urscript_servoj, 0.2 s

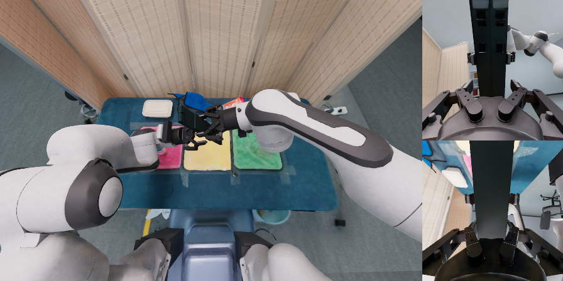R joints -83 34 103 -132 42 138 26, 496 32 366, 0 90 -44, -99 -4 -10, 59. L joints 0 27 4 -127 -100 65 113, 501 14 313, 0 -91 42, -99 -5 -10, 85. Camera 210 -29 875, 41 3 -91, 4 -100 -1
servoj([-1.4457, 0.6003, 1.7977, -2.3011, 0.7415, 2.4090, 0.4551]) # right
rq_move(79) # right
servoj([0.0013, 0.4786, 0.0617, -2.2140, -1.7380, 1.1278, 1.9638]) # left
rq_move(1) # left

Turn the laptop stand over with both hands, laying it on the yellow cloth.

servoj([-1.4374, 0.5957, 1.7859, -2.2986, 0.7356, 2.4034, 0.4521]) # right
rq_move(179) # right
servoj([0.0298, 0.4714, 0.0881, -2.2173, -1.6909, 1.1106, 1.9587]) # left
